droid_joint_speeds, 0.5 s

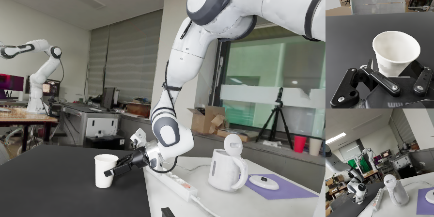R joints 21 54 -2 -107 119 128 17, 566 338 70, 28 83 -48, 95 -32 0, 88. Camera -153 379 357, 95 -30 -4, -29 -95 13

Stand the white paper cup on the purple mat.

[0.02, 0.02, 0.00, 0.03, 0.03, 0.03, -0.01, 0.00]
